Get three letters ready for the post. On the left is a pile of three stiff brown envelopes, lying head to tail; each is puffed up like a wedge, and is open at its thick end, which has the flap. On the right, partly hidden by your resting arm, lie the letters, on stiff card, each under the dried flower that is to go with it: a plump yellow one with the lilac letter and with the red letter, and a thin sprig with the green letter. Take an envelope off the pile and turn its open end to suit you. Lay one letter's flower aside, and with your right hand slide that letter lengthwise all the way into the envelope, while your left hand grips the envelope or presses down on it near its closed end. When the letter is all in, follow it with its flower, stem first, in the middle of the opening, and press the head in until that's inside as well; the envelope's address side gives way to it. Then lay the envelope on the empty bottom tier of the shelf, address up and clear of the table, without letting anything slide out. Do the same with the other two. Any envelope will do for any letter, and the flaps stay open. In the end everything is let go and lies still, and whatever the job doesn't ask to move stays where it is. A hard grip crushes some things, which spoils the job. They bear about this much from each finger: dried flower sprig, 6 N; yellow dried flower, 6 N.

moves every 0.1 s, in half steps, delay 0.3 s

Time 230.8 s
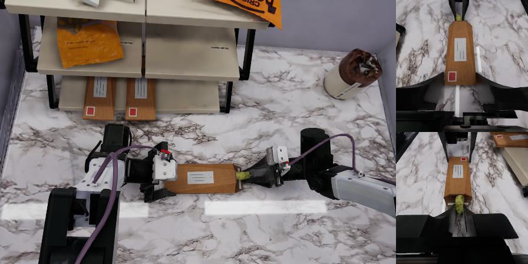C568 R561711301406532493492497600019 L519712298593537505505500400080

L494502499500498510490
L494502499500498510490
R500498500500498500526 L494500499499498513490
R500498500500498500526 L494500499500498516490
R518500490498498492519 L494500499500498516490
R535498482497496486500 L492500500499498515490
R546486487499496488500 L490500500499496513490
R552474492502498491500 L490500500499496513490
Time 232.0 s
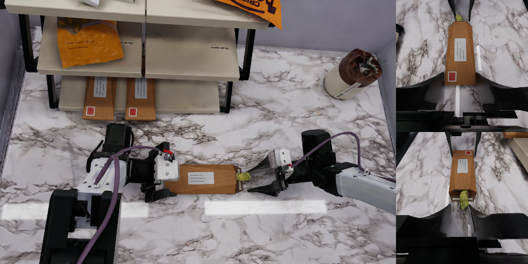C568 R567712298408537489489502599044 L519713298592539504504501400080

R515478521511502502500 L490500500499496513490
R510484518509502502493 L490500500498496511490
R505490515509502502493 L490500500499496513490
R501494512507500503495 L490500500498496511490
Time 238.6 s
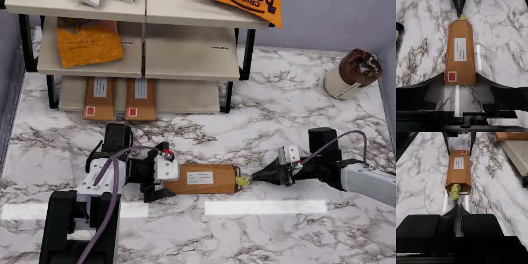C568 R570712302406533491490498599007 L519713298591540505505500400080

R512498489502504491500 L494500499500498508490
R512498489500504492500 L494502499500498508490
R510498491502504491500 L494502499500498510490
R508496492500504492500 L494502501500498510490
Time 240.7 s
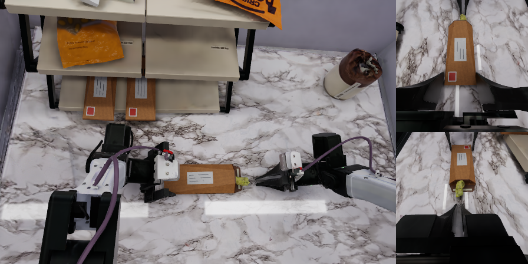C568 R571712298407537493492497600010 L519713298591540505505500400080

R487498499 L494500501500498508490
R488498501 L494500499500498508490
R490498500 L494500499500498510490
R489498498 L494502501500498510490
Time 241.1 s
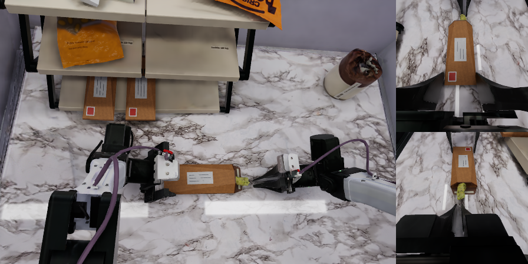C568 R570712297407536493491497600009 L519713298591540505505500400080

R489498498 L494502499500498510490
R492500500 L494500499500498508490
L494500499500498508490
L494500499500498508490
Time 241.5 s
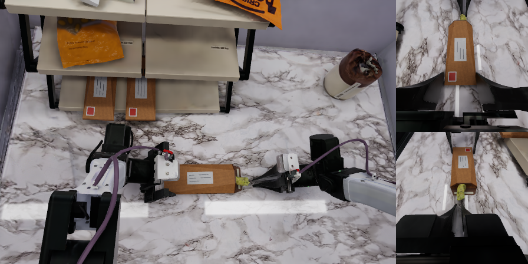C568 R569712297407536493491497600009 L519713298591540505505500400080

L494500501500498508490
L494502499500498508490
R496502501 L494502501500498510490
R490500500 L494502501500498510490
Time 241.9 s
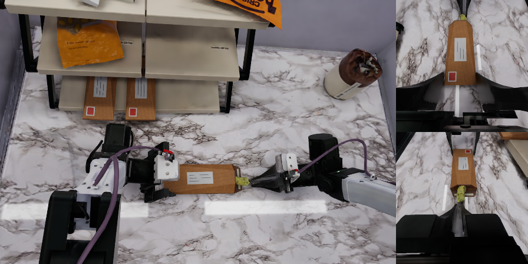C568 R568712297407536493491497600009 L519713298591540505505500400080

R490500500 L494502499500498510490
R486502501 L494500499500498508490
R484502504 L494500499500498508490
R486502503498502500500 L494500499500498508490
R484504504 L494500501500498508490
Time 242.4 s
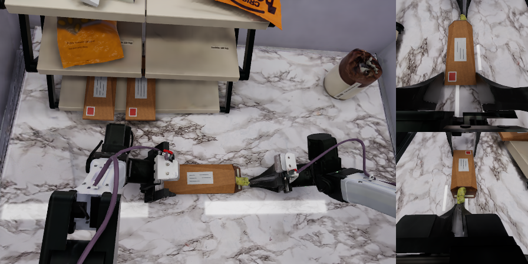C568 R567711297407535492490497599009 L519713298591540505505500400080

R484506504498502502500 L494502499500498510490
R484508504 L494502501500498510490
R484510502 L494502501500498510490
R482512500497500503500 L494500499500498508490
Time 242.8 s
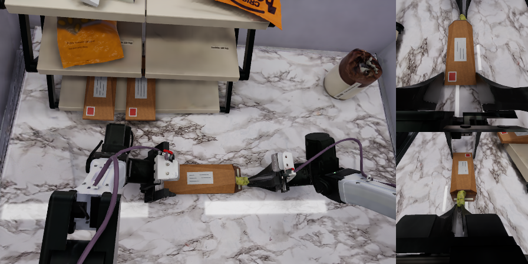C568 R564710298406534493491496600009 L519713298591540505505500400080

R484514502 L494500499500498508490
R484514502 L494500501500498508490
R484512502497500503500 L494500499500498508490
R484510502 L494500501500498510490
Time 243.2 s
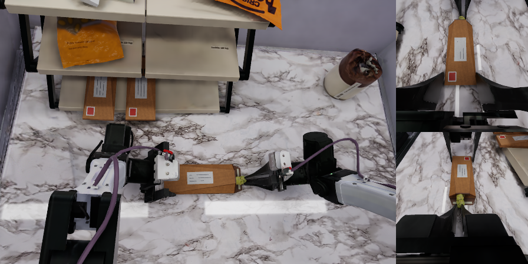C568 R562710298406533493491496599009 L519713298591540505505500400079

R482512502499500504500 L494502501500498510490
R480512502 L494502499500498510490
R482512500 L494500501500498508490
R481512498497500503500 L494500499500498508490
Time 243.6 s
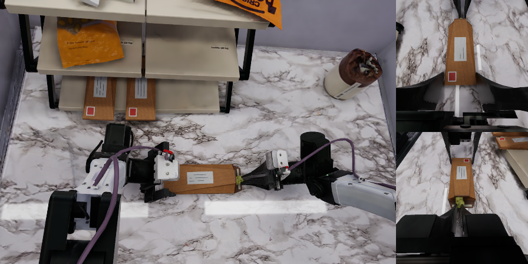C568 R560710299405531493491496600009 L519713298591540505505500400079

R482512500497500503500 L494500501500498508490
R484514502 L494500501500498508490
R484514502497500503500 L494502501500498510490
R482512500497500503500 L494502499500498510490
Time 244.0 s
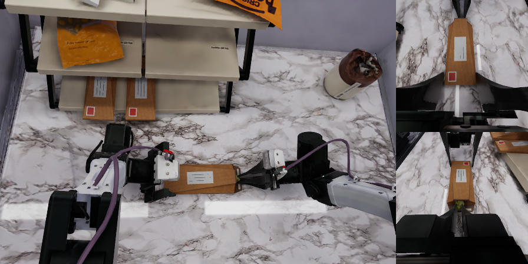C568 R557710299405529492491496599009 L519713298591540505505500400079

R482512500 L494502501500498510490
R480512501499500504500 L494500499500498508490
R478510501 L494500499500498508490
R480508502 L494500501500498508490
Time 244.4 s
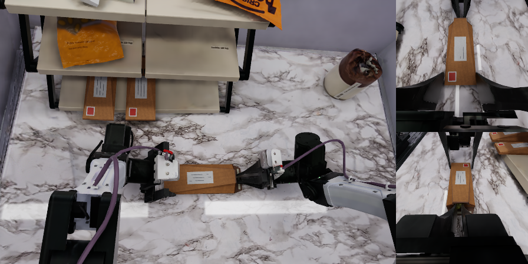C568 R555710299404527492491496600009 L519713298591540505505500400079

R478508501501500504500 L494500501500498508490
R478508501 L494500501500498508490
R480510501501500504500 L494502501500498510490
R484508502 L494502499500498510490
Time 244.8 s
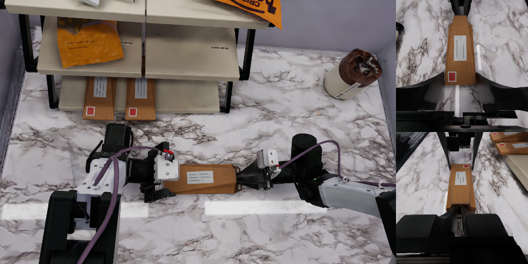C568 R553711299404526492491497600009 L519713298591540505505500400079

R488504501 L492502502500498510490
R490504500 L494500499500498508490
R492504500 L494500501500498508490
R494506499 L494500501500498508490
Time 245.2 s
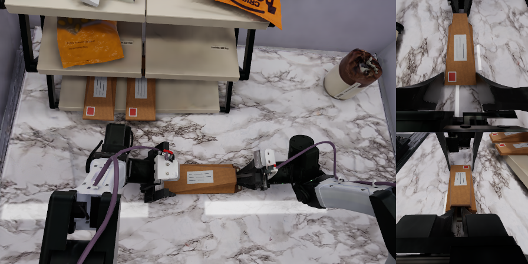C568 R551711299403525492492498600009 L519713298591540505505500400079

R494506501 L494500501500498508490
R494506501 L494502499500498510490
R496504501 L494502499500498510490
R496502501 L492502502500498510490
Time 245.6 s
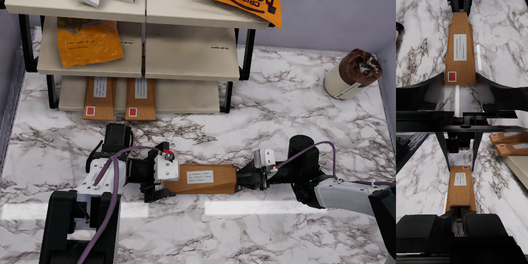C568 R551712299403525492492498600009 L519713298591540505505500400079

L494500501500498508490
L494500499500498508490
L494500501500498508490
L494500501500498508490
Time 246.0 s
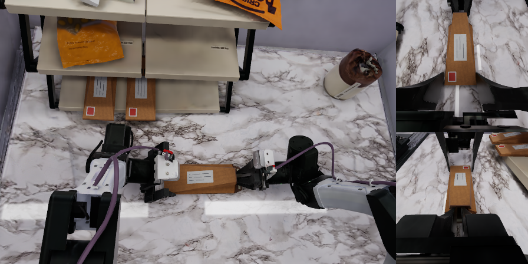C568 R551712299403524493492497600009 L519713298591541505505500400079

L494502501500498510490
L494502501500498510490
L494502499500498510490
R519506494496498493500 L494500501500498508490
R541508489495496485500 L494500499500498508490
R563504488495496479500 L494500501500498508490
R585500487492498475500 L494500501500498508490
R602490487492500475511 L492500502500498508490
R607478492493502477511 L492500502500498508490
R607464494495500479519 L492500502500498508490
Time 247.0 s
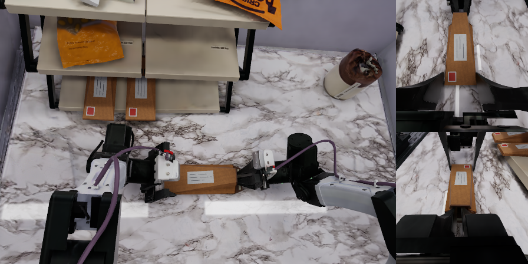C568 R554712298405530490488496599009 L519713298591540504505500400080

R602452495498500482511 L492500502500498508490
R576456493499498488508 L492500502500498508490
R569456488497500488512 L492500502500498508490
R565460487498500490512 L492500502500498508490
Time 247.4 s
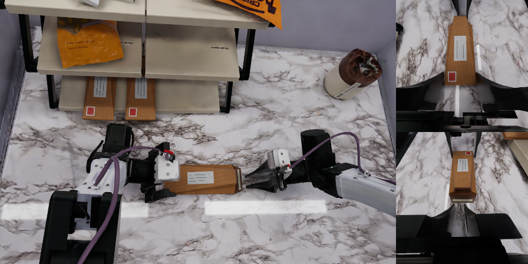C568 R567710299408539490489499599029 L519713298591540504505500400080

R562458494498500490509 L492500502500498508490
R559454499501502494500 L492500502500498508490
R547458500 L492500502500498508490
R548456503503504495508 L492500502500498508490
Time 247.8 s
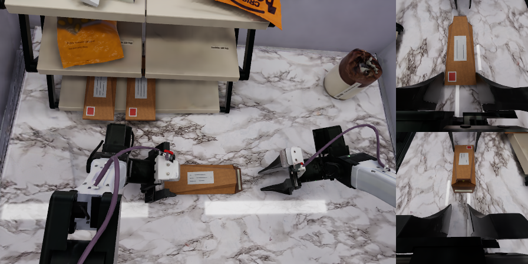C568 R574707298411544488487501599040 L519713298591540504505500400080

R553448515505506497508 L492500502500498508490
R547448518507506496505 L492500502500498508490
R540454512506506499500 L492500502500498508490
R526464498 L492500502500498508490
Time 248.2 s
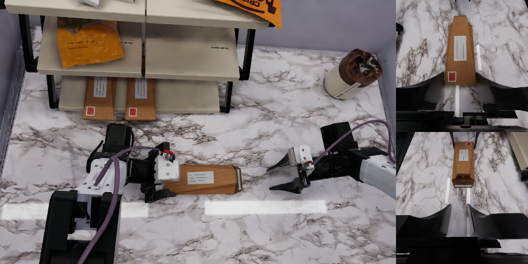C568 R579705299412546488487501599048 L519713298591540504505500400079

R519470492 L492500502500498508490
R518470496 L492500502500498508490
R518470496 L492500502500498508490
R514472497 L492500502500498508490
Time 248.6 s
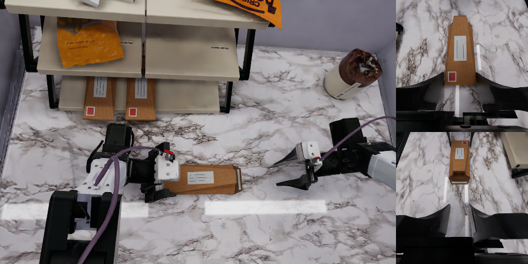C568 R582703301412547491489498599048 L519713298591540504505500400079

R512480497 L492500502500498508490
R506492499 L492500502500498508490
L492500502500498508490
L492500502500498508490
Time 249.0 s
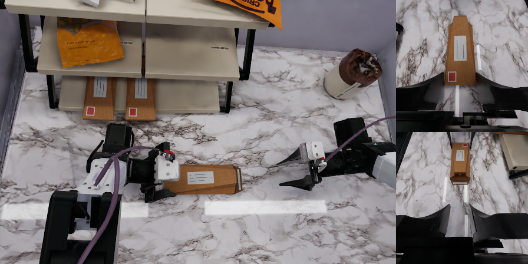C568 R584699301412547492490497599048 L519713298591540504505500400079

L492500502500498508490
L492500502500498508490
L492500502500498508490
L492500502500498508490
